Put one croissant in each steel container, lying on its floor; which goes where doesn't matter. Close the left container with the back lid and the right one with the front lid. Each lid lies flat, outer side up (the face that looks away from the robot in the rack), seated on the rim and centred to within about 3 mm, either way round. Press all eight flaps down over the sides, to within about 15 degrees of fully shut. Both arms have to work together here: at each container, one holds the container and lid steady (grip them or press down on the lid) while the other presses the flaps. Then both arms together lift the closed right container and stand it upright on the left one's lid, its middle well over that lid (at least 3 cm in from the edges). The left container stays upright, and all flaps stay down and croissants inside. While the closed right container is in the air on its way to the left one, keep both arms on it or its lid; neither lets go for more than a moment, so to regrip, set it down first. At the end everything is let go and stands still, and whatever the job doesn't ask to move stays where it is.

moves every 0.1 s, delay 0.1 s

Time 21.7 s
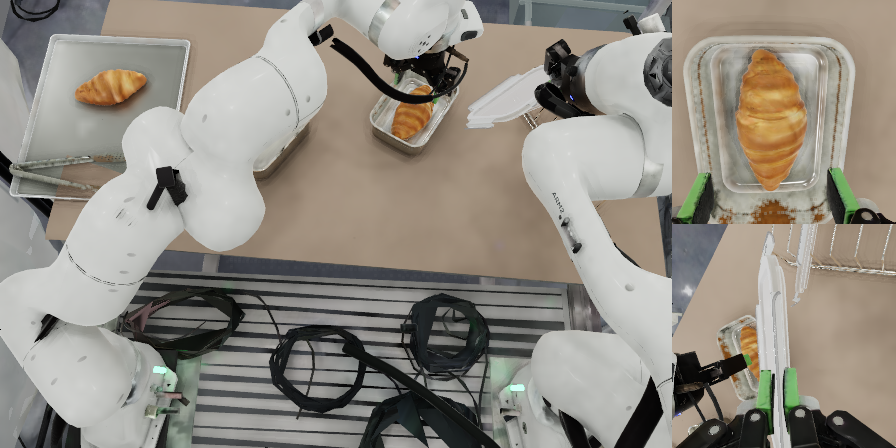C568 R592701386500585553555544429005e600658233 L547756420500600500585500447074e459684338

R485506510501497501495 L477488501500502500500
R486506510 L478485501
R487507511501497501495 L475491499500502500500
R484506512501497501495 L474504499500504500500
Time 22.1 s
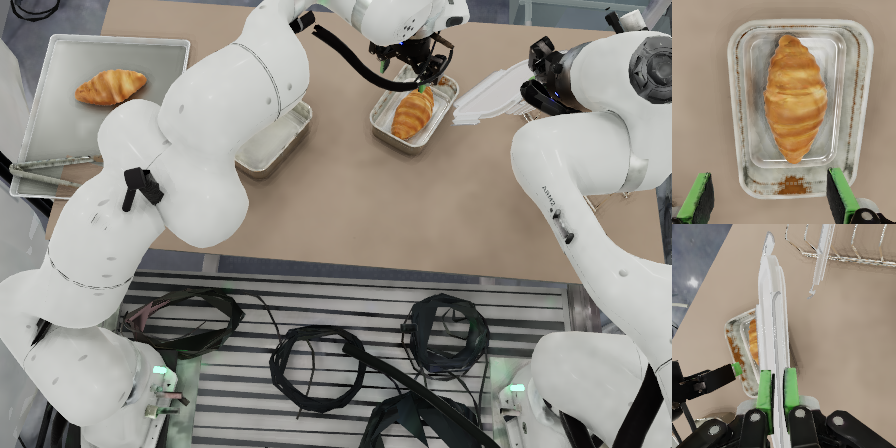C568 R587703390497584555557546432005e601655237 L539749421500600500583500445074e453677336

R478509514501496502495 L466506502500504500500
R480510516501496502495 L463499502500504499500
R481508515502496502495 L467500500499504500500
R481508514502496502495 L469504499500504500500
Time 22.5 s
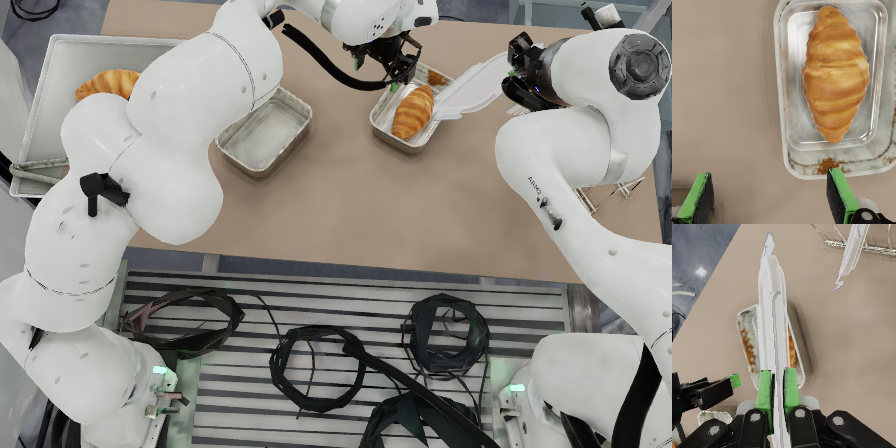C568 R579707396492582556560549437005e602652243 L526750422500600500580500440074e446668333

R481508514501496501495 L467503501500503500500
R481508514501496501495 L465500501500503499500
R480507515501496502495 L466500500500504499500
R481508514502496502495 L467502501500504499500
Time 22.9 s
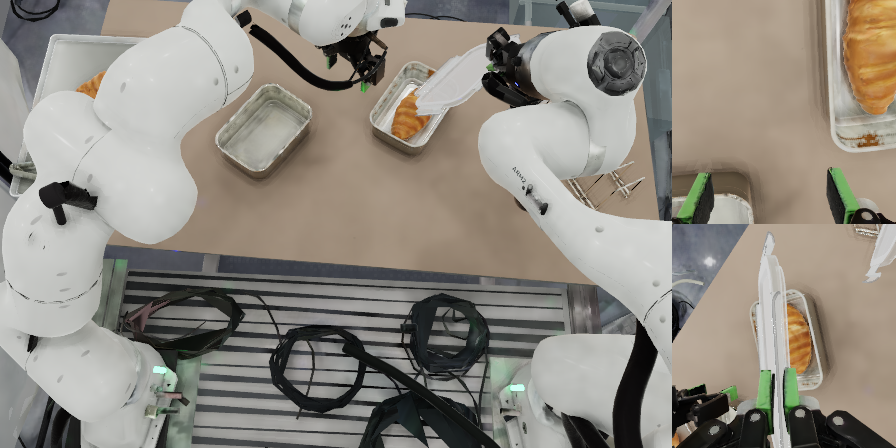C568 R572710401487581557562551441005e603649250 L512751423500600500577500436074e439662330

R482508514501497502495 L467503500500504500500
R481508513501497502495 L467502501500504500500
R481507513501496502495 L467501501500503500500
R482507513501496501495 L466501501500503499500
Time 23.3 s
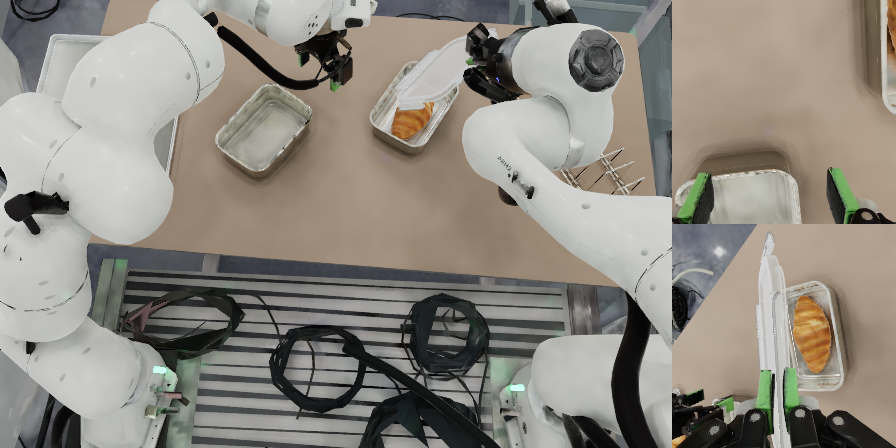C568 R564714406482579558564554446005e604646257 L498752425500600500573500431074e433657327

R483507513501497501495 L466501500500504499500
R482507513501497502495 L467502500500504499500
R482508513502496502495 L468502500500504500500
R483508513501496502495 L468502501500503500500
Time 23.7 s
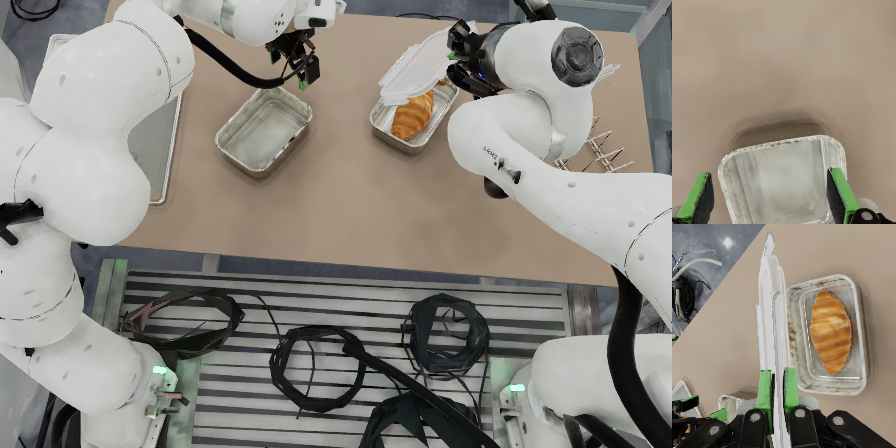C568 R558717411478578559566556450005e604644265 L484752426500600500569500427074e427654324

R483507513501497502495 L466501501500503500500
R483506512501497501495 L466501501500504499500
R484507511501496501495 L467501501500504499500
R484509511501496501495 L467501501500504499500
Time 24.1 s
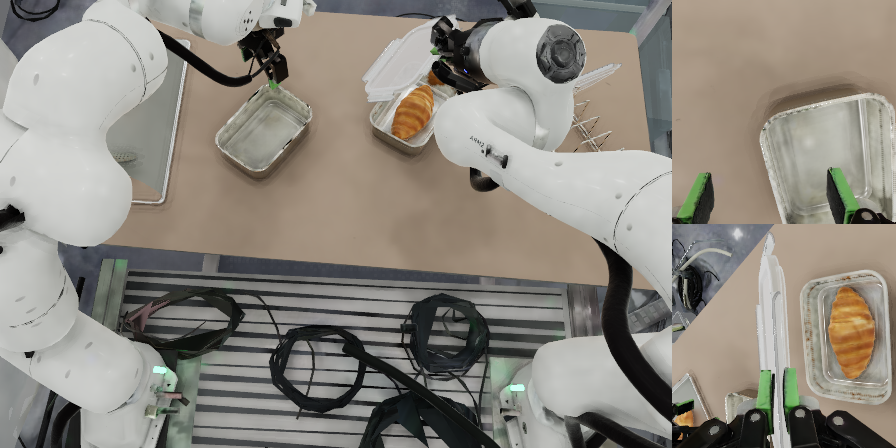C568 R551720416474576559567559454005e604643274 L470753427500600500565500424074e423652322

R488510510501498502495 L467501501500504500500
R491512508 L467501501500503500500
R495509504 L468502501500503500500
R496506502 L467502501500504500500
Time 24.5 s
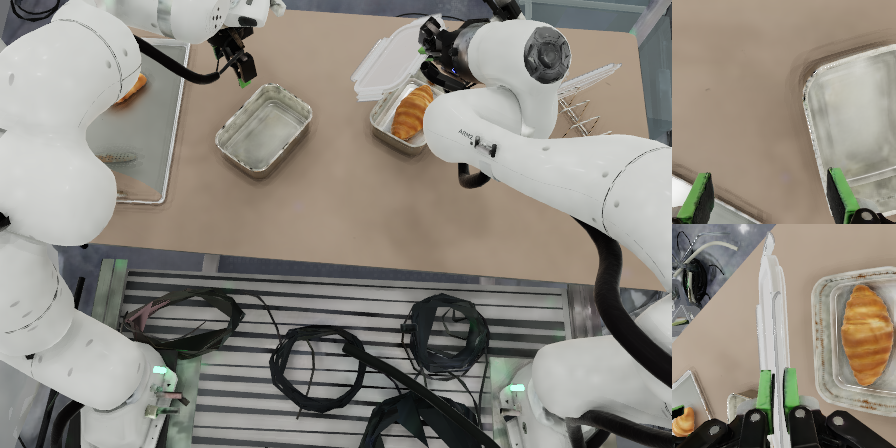C568 R547724420471575559567560457005e603643280 L456753428500600500560500420074e419650320

R498504501 L467501501500504500500
R499505501 L466501502500503499500
R500505502 L467501502500504499500
R499505502 L467501501500504499500
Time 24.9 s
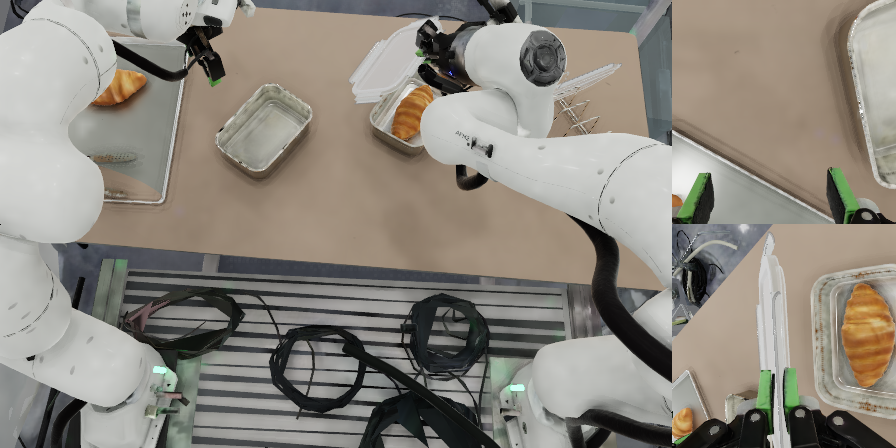C568 R546726420471575559567560457005e603643282 L441754430500600500556500417074e415649319

R499505501 L468501501500503500500
R499505501 L468501501500503500500
R499505501 L467502501500504500500
R499505501 L467501501500504500500
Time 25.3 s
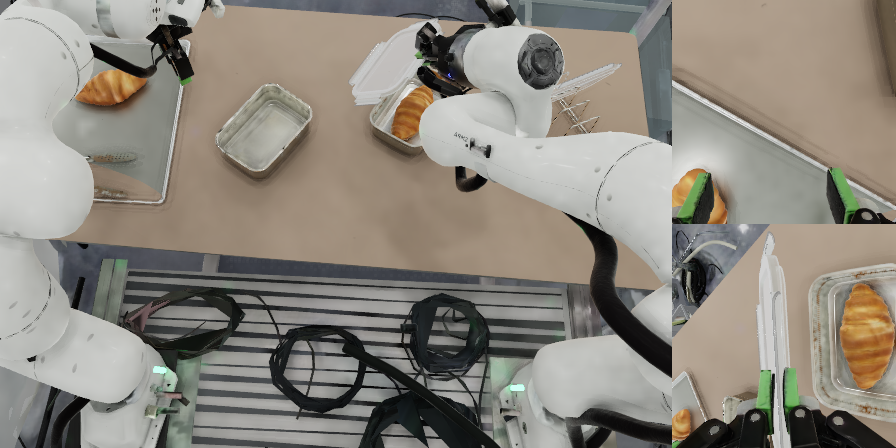C568 R546728420471575559567560457005e603643283 L428754431500600500551500414074e412649319

R499505501 L467501501500504499500
R500504501 L468501502500504499500
R499504501 L468502502500503499500
R499505500 L468502503500503500500
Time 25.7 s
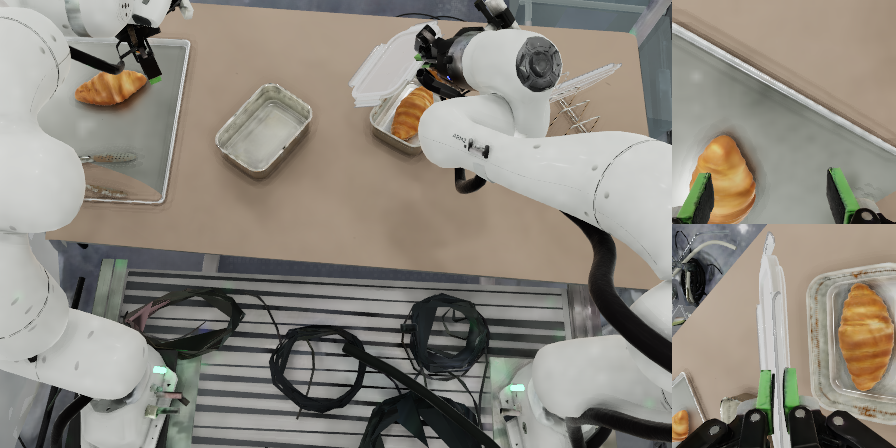C568 R546729420471575559567560456005e603643284 L413754432500600500546500411074e410649319

R499505500 L468502503500504500500
R499504501 L470501503500504500500
R499502501 L481501502
R499502501 L488501502500502499500
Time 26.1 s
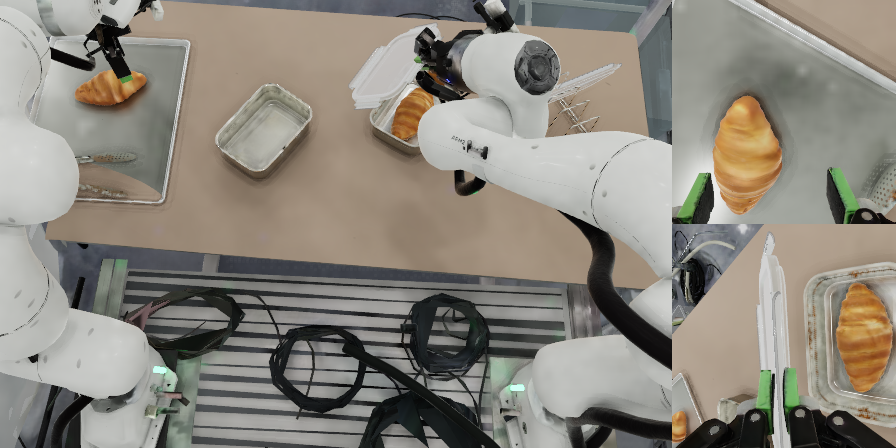C568 R546731420471575559567560456005e602643284 L400755433499600500541500409074e408649320

R499503501 L489501502500503499500
R499504501 L486501502500503499500
R499504501 L489500501500503500500
R499503500 L493501501500504500500
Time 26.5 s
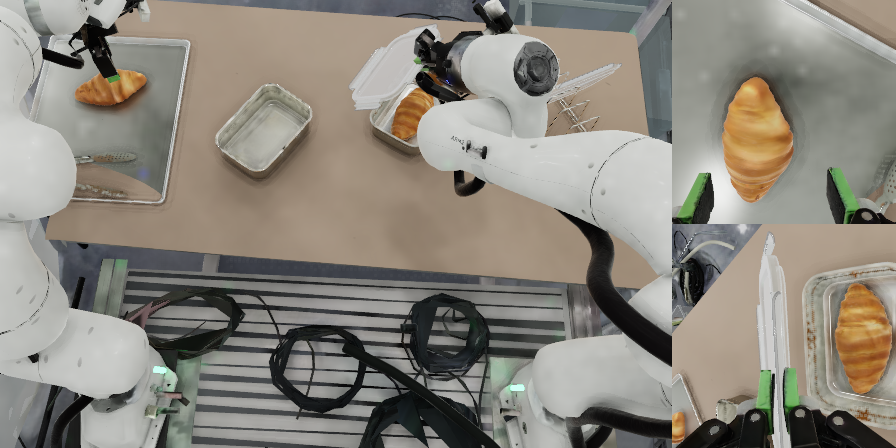C568 R547732420471575559567560456005e602643285 L395755434500600500537500407074e407649321

R499503500 L492501502500504500500
R499502500 L493501501
R499502501 L495500502500501499500
R499501501 L496500501500502499500
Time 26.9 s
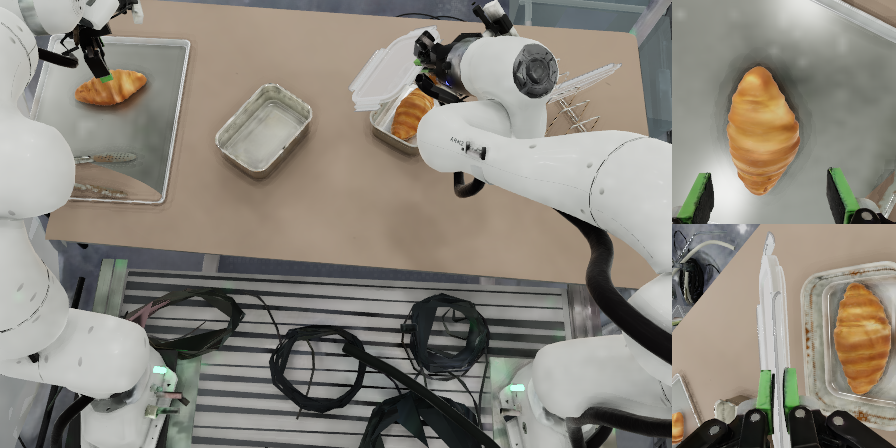C568 R547733420471575559567560457005e602643285 L393755434500600500533500406074e406650322

R499502501 L494500501499502500500
R499501501 L494501501499503500500
R499502501 L494500501500503500500
L493501501
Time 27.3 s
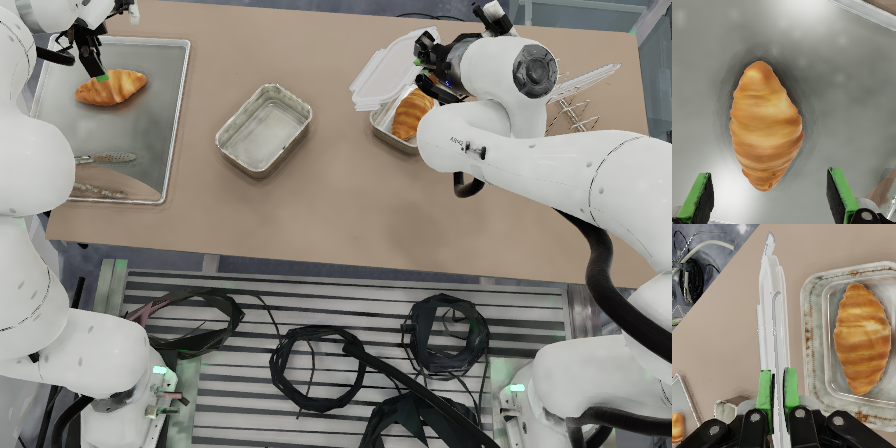C568 R547733420471575559567560457005e602643286 L391755435500600500529500404074e406650322

L496500500
hold
hold
hold
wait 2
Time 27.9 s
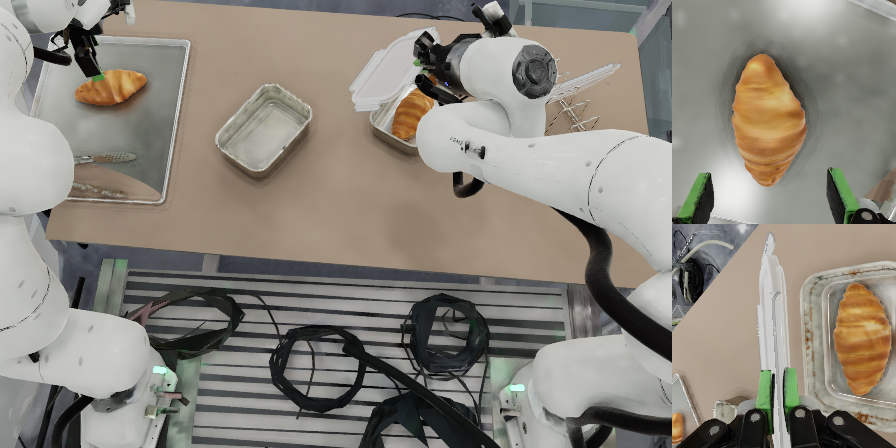C568 R546733420471575559567560457005e602643286 L389755435500600500528500404074e406650323

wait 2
R509507494 L500512500500499500507
R519514489501499501495 L500523500500498500507
R526520485 L499532501500498500505
R524520485501500502495 L499530502500498500500
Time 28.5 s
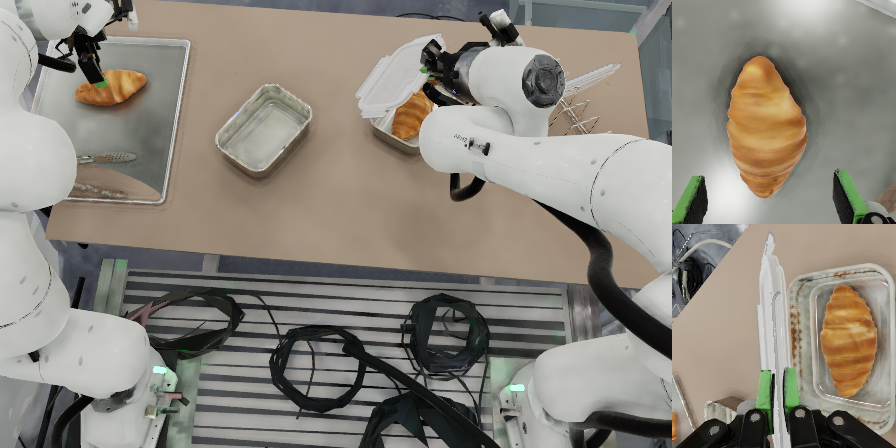C568 R551737418470575559567561457005e604643286 L389762434500600500530500405081e406651324

R520521487 L500521501
R517520490502500502495 L500515501
R510516493 L500506500
R508515496 L500504500
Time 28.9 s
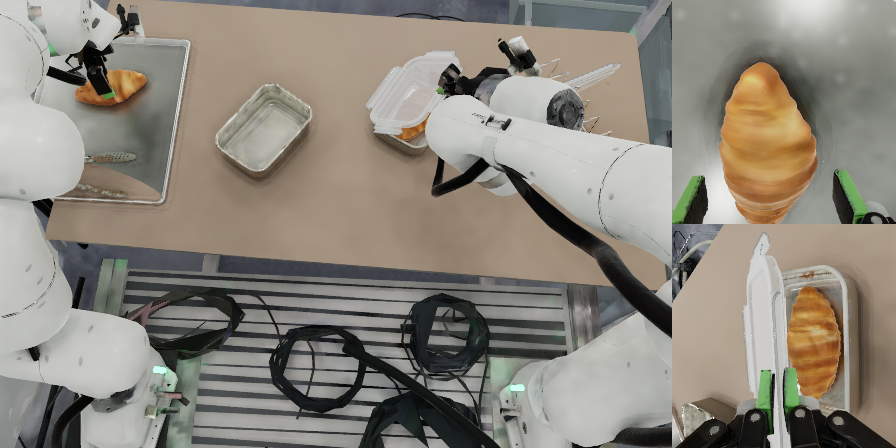C568 R559745412469573560566563458005e607643287 L389770435500600500531500405080e406653328

R506514497 L500502500
R507514498 L500504501
R504511498501500502495 L500503501
R503509499 L500503501
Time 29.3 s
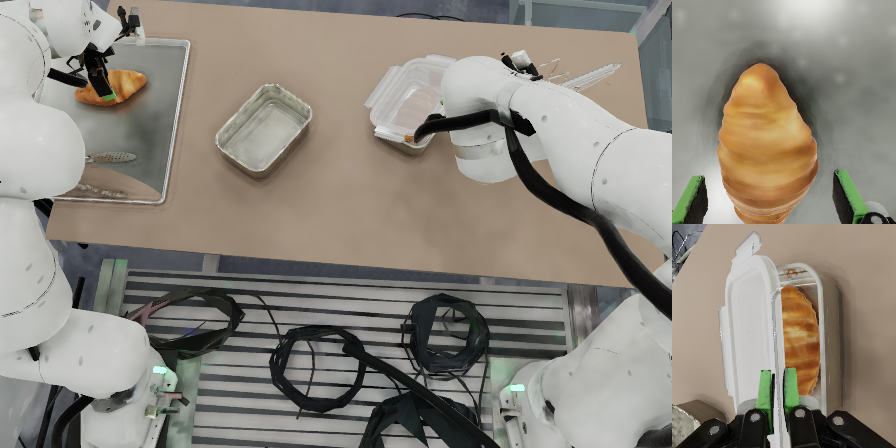C568 R561752410469573561565563458005e606644292 L389771434500600500531500405080e407653329

R503507501 L500504501
R503510498 L499507501
R502512498 L499508501
R503509500501500501495 L500508500
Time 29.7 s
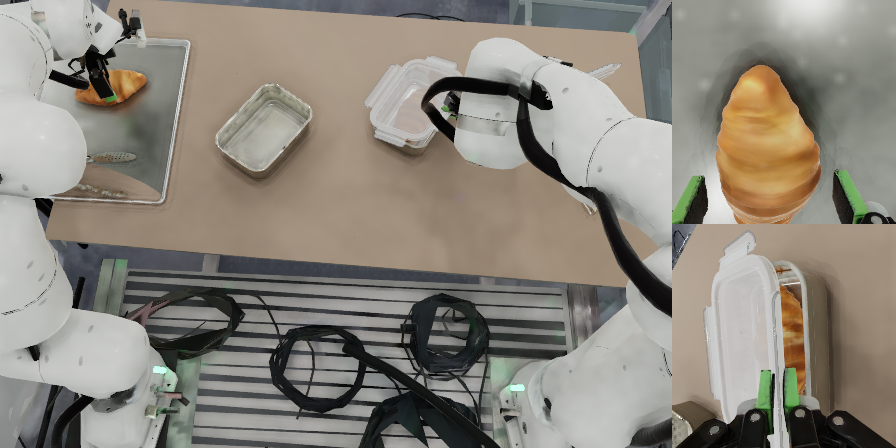C568 R562756410468573561565564458005e605644294 L389773435500600500531500405080e407654330

R502508501 L501506500
R502508500 L500507500
R501505500 L499504501
R500504500 L500504501
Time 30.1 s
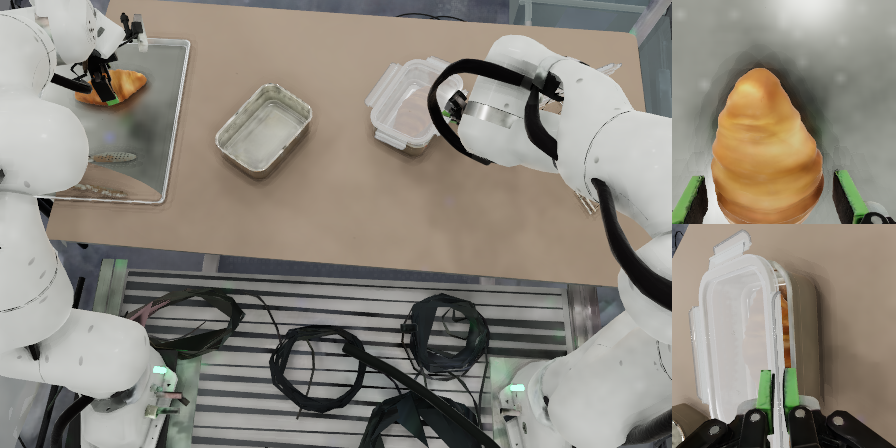C568 R563759409467572561564564459005e603644296 L389776434500600500531500405080e407654331

R500505501 L500503501
R501506501501500501495 L500504501
R501507501 L500505501
R501505501 L500504500
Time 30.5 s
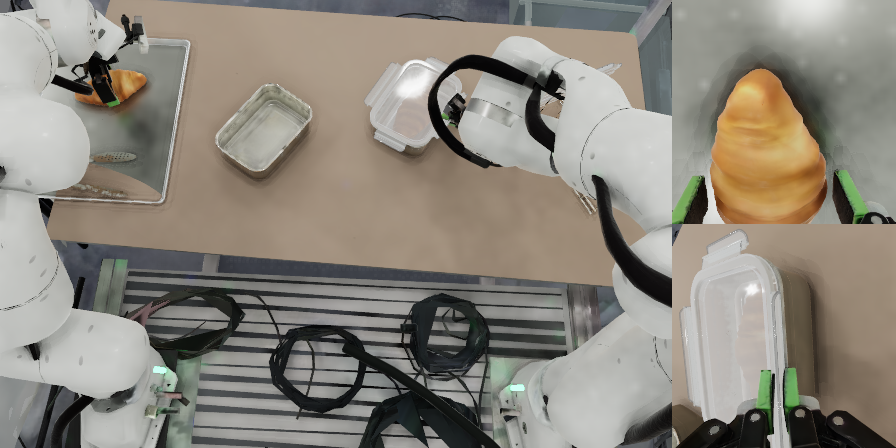C568 R563761409467571562564565459005e603645297 L389777435500600500531500405080e407655332

R501505500 L500504500
R501503500
hold
hold
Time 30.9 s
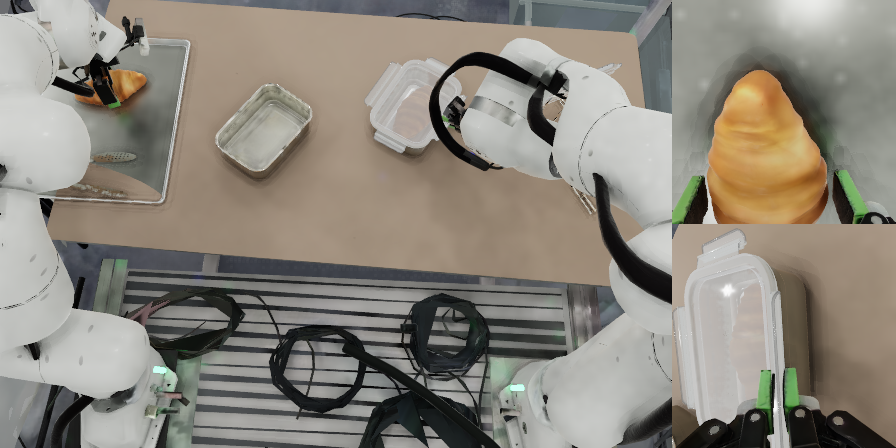C568 R563763409467571562564565459005e602645298 L389778434500600500531500405080e407655332

hold
hold
hold
hold
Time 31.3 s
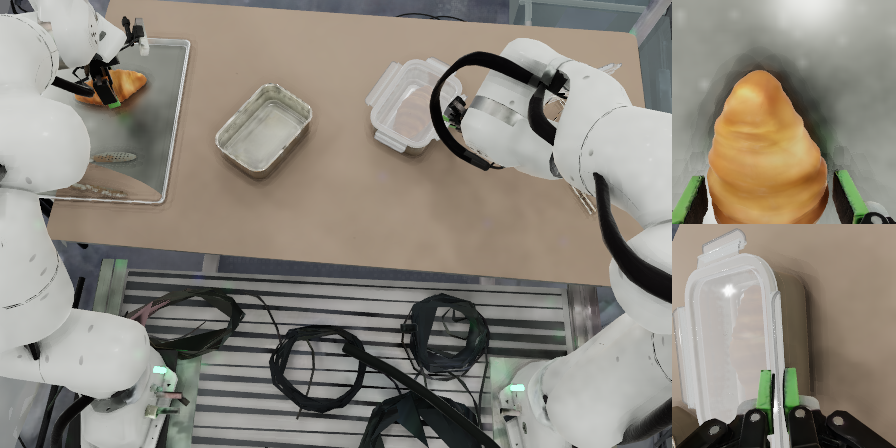C568 R564763409467571562564565459005e602645298 L389778434500600500531500405080e407655332

R500499500500500501529 L500499501500500500460
R500499500500500501529 L500499501500500500460
R504488494500499500527 L500499500500500500460
R507478487500500500518 L500500499500500500460
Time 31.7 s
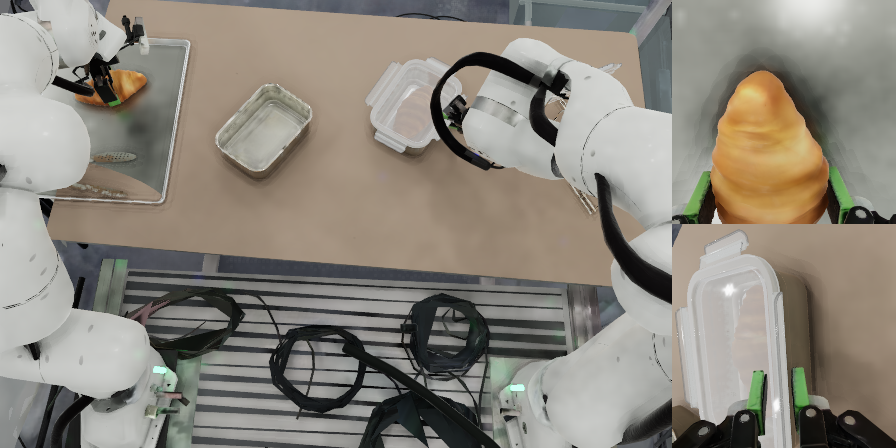C568 R564762409466571562564566460020e604645296 L389778435500600500531500405067e407655332

R511472488498501500509 L500483499500500500460
R511477495497501500500 L500483499500500500460
R512485501497502499500 L500470499500500500460
R509486500498502499500 L499484499
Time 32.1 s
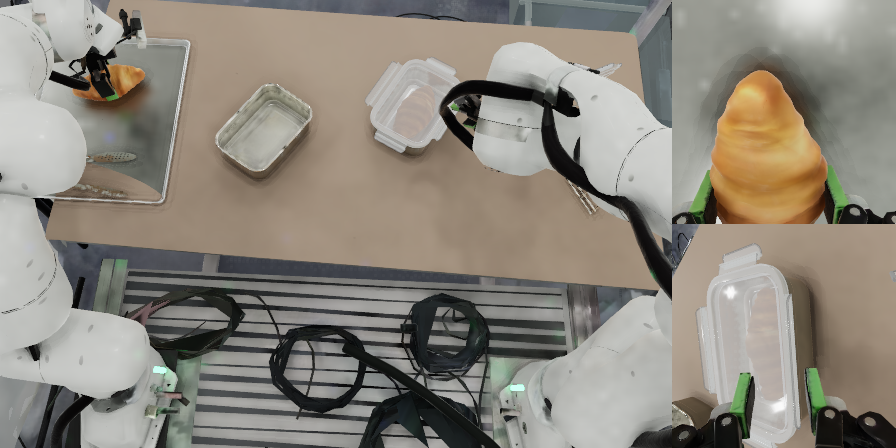C568 R568752406467572561563565458034e612643289 L389772435501600500531500405064e406654330

R506486499498501500500 L499492499
R510477502495502500500 L500477498
R519468504491504498500e478499443 L501454499
R529458506489506497500e471501437 L513446494499498501490
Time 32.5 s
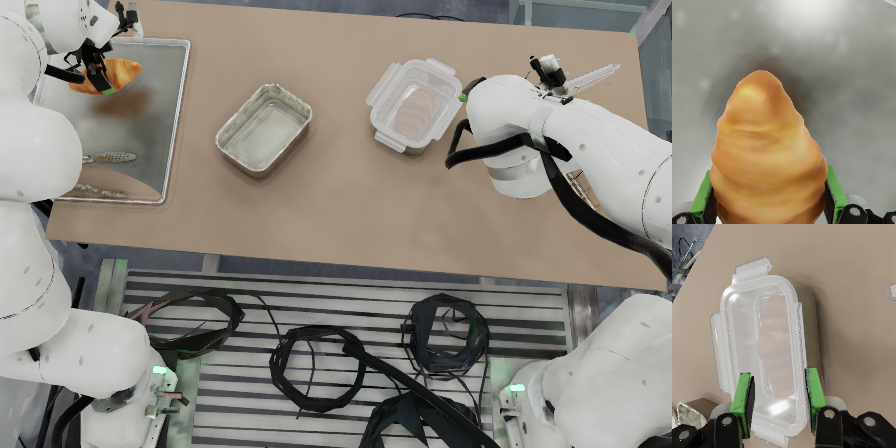C568 R570745408467572561561566456034e617643282 L389765435501600501531500405064e406652326

R537454503486508495500e471503440 L524460489499497501490
R544459499485509493500e473504451 L531488491500496501490
R547464500485510492500e475504465 L529496491500495500490
R535476501489508494500e484503483 L516499492500497500490
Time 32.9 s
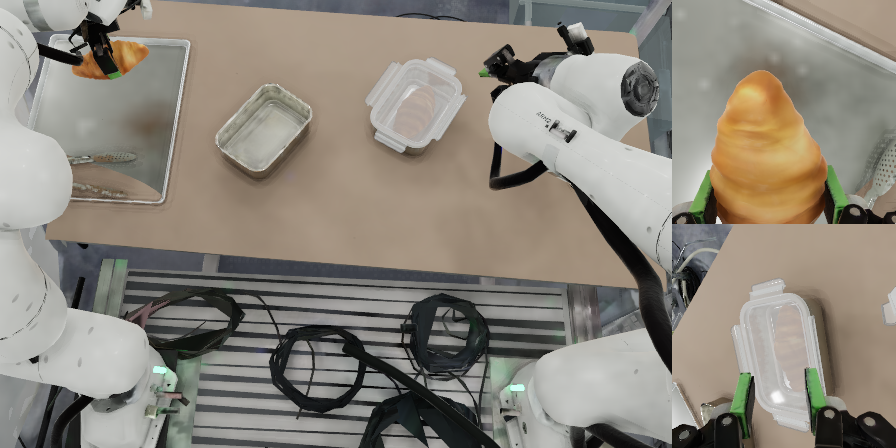C568 R580730410471578555559560446034e611643268 L399751432501600500536500407064e407648318

R522484503493504497500 L519498492500497501490
R517491505495503499500 L526499491500495501490
R528488506495504499500 L535500488500495501490
R527487505495503500500 L532499489501495500490
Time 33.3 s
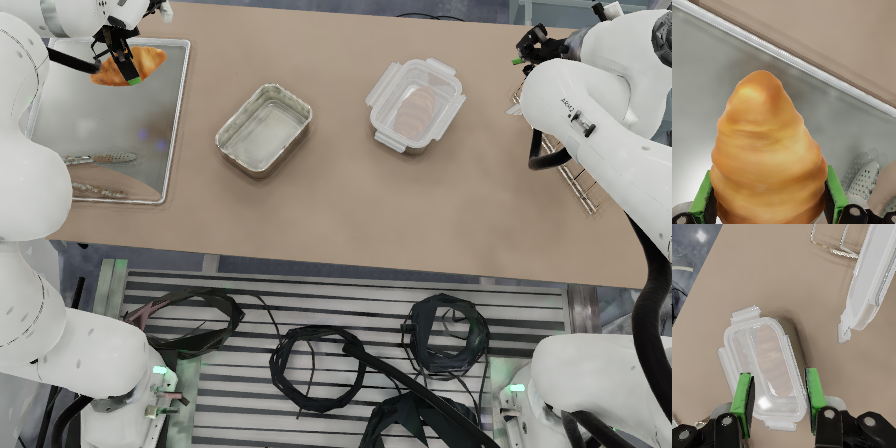C568 R591723410479585548557551435034e607644265 L410751428500600499541499409064e408647315

R524495503495503499500 L529500489501494500490
R525497504495504499500 L531499489501494500490
R525498505495504499500 L533500489500495501490
R524500504496503499500 L531500489500495501490
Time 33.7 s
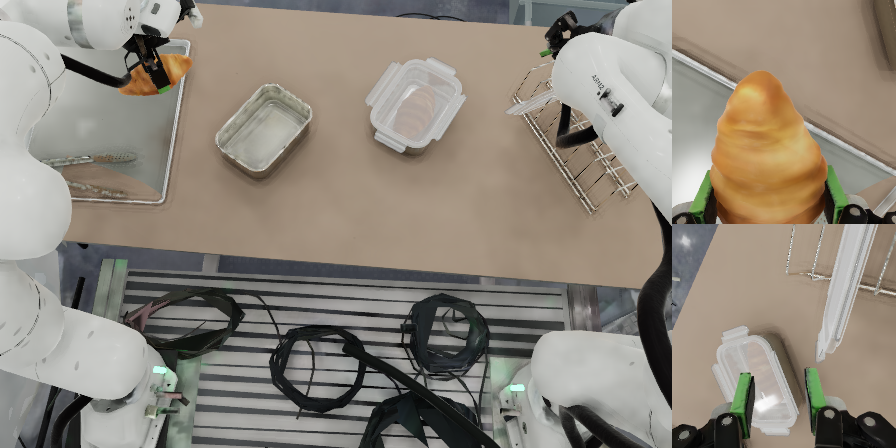C568 R602720411481588543554546430034e607644267 L423751423501600500548499412064e409646311

R525501504496503499500 L530500489500494501490
R524501503496503499500 L530499489501494500490
R519500502495503499500 L531499489501495500490
R514500502495503500500 L531500489500495501490
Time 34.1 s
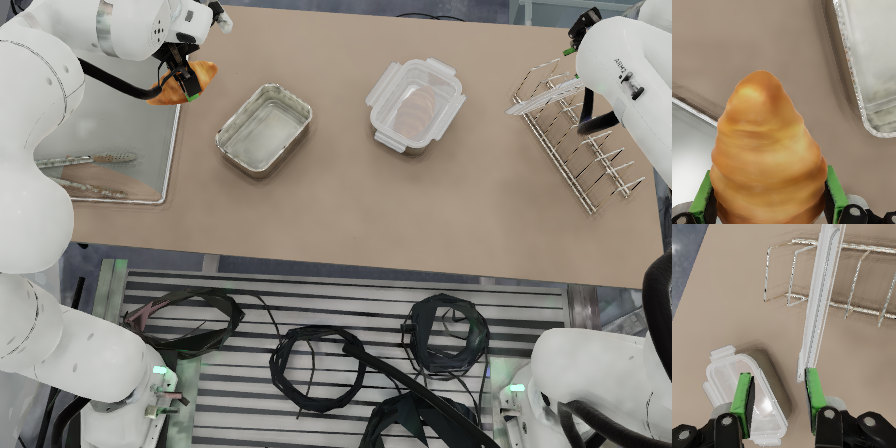C568 R612721412484591539551541425034e607643270 L436751419501600500555499416064e410645309

R508500502496503500500 L532500489500495501490
R508500502496503499500 L531499490500495501490
R506500501496503499500 L530499490500494500490
R506500502496503499500 L530500489500494500490
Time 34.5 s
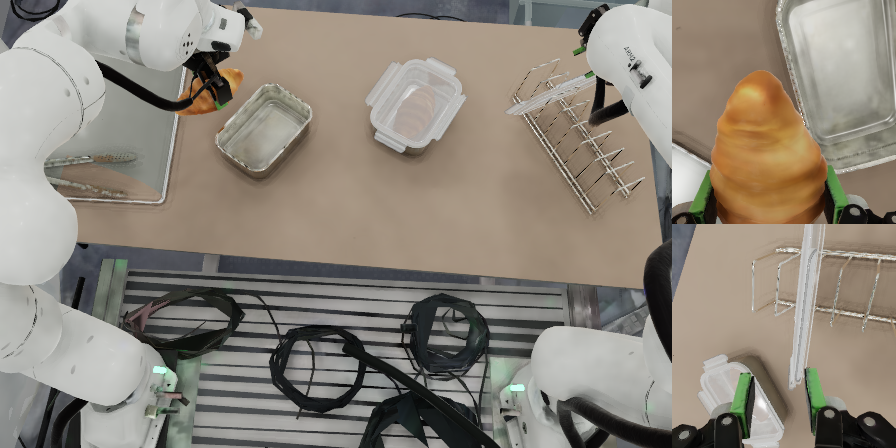C568 R616721412486593534549537421034e608643273 L449752414500600499561499421064e412645308

R507500502496502499500 L531500489500495500490
R506500502496502499500 L529500490501495500490
R503500502498502500500 L518500495501497500490
R504500501498502499500 L512500497500496500490
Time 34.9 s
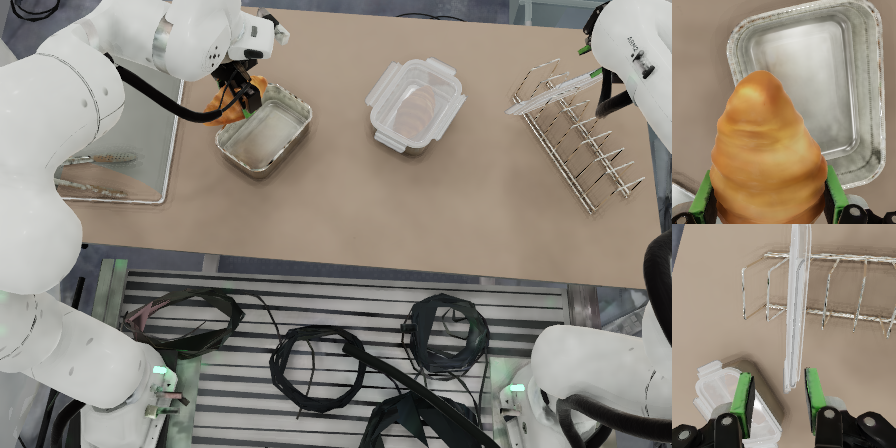C568 R618721412487595530547532418034e608643276 L462752409501600500566499425064e414645307

R505501501497503499500 L511500497500495501490
R506500501496503499500 L513499496500495501490
R505500502496502500500 L511499496500495501490
R505500501497502499500 L506500498500494500490
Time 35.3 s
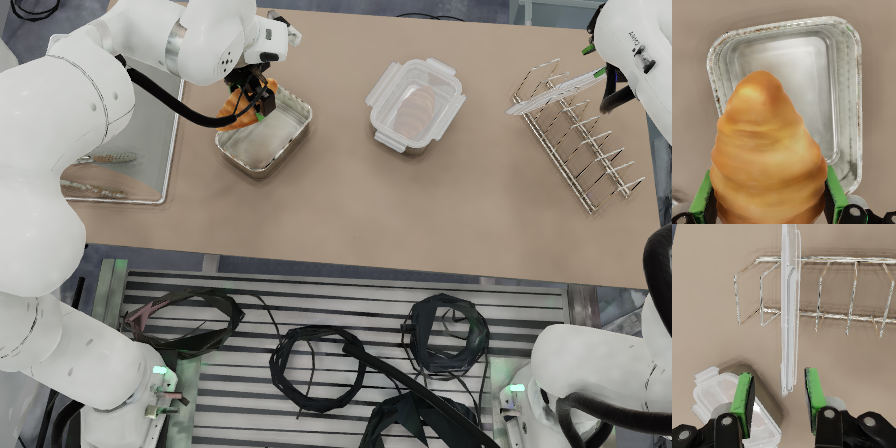C568 R620721412489596526544529415034e608643277 L467752408500600500571500429064e415645307

R505500502497503499500 L508500498500494500490
R504500501497502499500 L510500498500495500490
R504500502497502500500 L508499498500496500490
R504500502 L505499499500497500490
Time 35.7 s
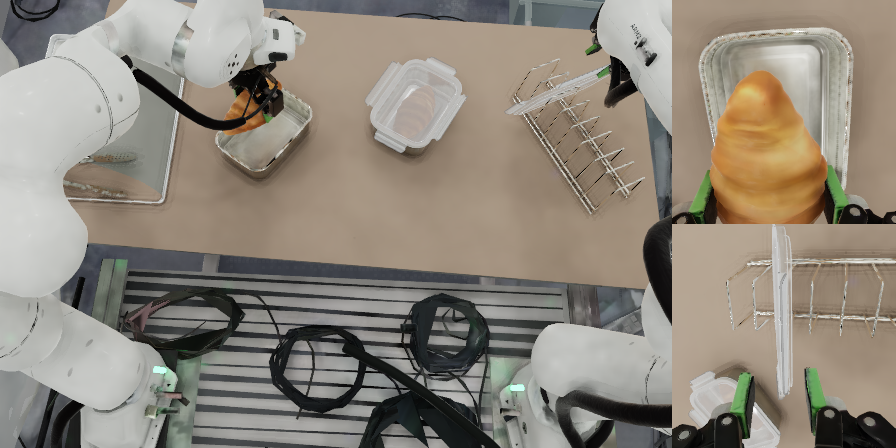C568 R621721412490597523542525413034e608643280 L470752407500600500576499435064e416646307

R503500501 L505499498500497500490
R502500500499501499500 L507499498500496500490
R503500500 L506500498500496501490
L503500499
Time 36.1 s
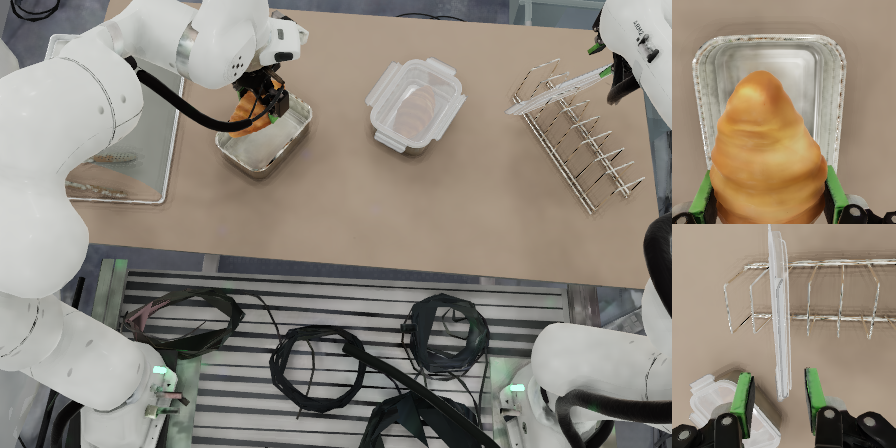C568 R622721412491597522541524412034e609643280 L472752406501600499579499439064e416646307

hold
hold
hold
hold
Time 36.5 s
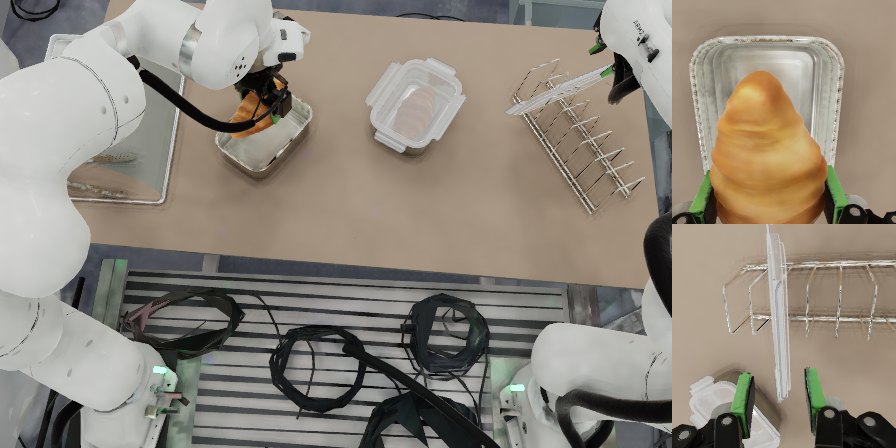C568 R623721412491597522541523412034e609643281 L472752406500600499580500440064e416646308

hold
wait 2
R498511503499500500500 L500512500
R497523505 L499525499
R497523506499500499500 L500536500
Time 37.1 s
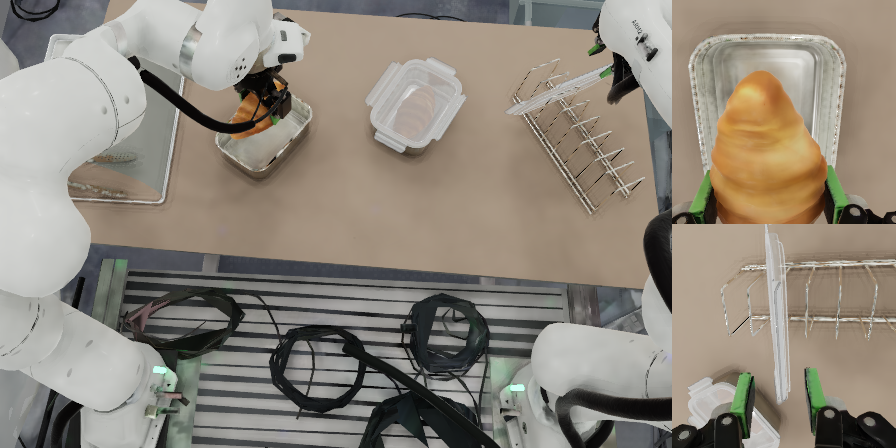C568 R622724413491597520540522411034e609643282 L472754405499600499580500440064e417646308

R498514503 L501534501
R499502500 L501519501
R499504500 L500512501
R500507501 L500510500
